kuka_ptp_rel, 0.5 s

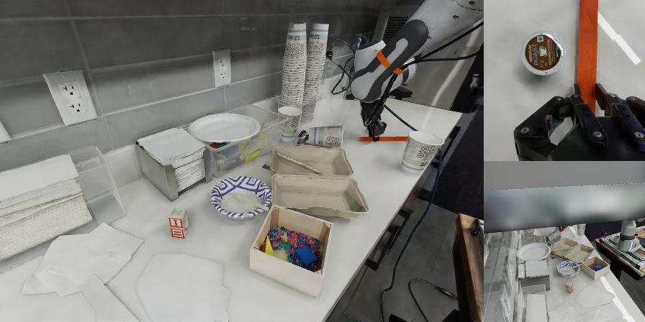R joints -11 33 -34 -112 -5 137 -75, 395 -462 17, -29 -23 -93, -60 80 -1, 27. Camera 388 501 432, 45 -71 -54, -84 -54 0

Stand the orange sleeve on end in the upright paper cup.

PTP_REL {A1 -3.96, A2 -16.70, A3 0.81, A4 -3.99, A5 5.70, A6 -4.70, A7 -5.75}
GRIP(0.0)
